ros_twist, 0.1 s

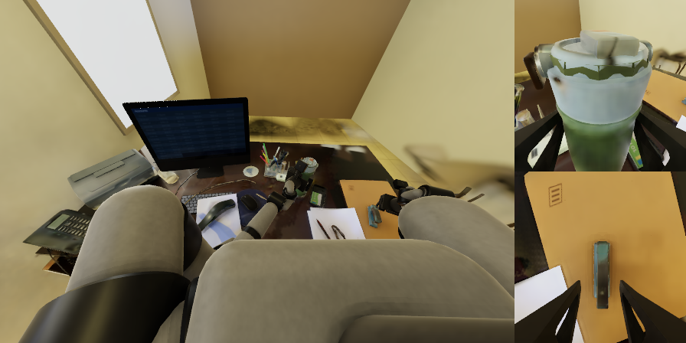R 394 -524 106, 39 -18 -90, -42 -91 0, 47. L 544 -185 178, 70 -70 -12, -71 -71 0, 74. Base. Camera 62 60 683, 70 -1 -72, -1 -100 1

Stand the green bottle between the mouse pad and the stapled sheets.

right_twist: {linear: {x: 0.000, y: 0.000, z: 0.000}, angular: {x: 0.00, y: 0.00, z: 0.00}}
right_gripper: {position: 0.048}
left_twist: {linear: {x: 0.003, y: -0.004, z: 0.006}, angular: {x: -0.01, y: -0.03, z: 0.00}}
left_gripper: {position: 0.050}
cmd_vel: {linear: {x: 0.000, y: 0.000}, angular: {z: 0.00}}
